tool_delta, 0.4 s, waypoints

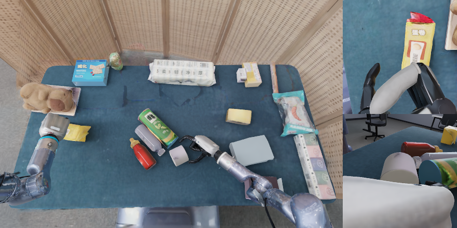R 65 815 137, -88 26 -39, -44 -14 89, 87, tips -33 82 128, -50 156 132, -43 84 83, -61 79 76, -73 80 61. L -454 721 189, -27 95 -15, 7 17 98, 84, tips 20 81 133, 31 154 141, 29 76 82, 46 81 73, 59 83 56. Camera 858, 0 93 36, 100 0 0

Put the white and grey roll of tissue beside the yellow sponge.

R500499521500501500508t500500500i500500500 L500500500500500500504t500500500i500499500
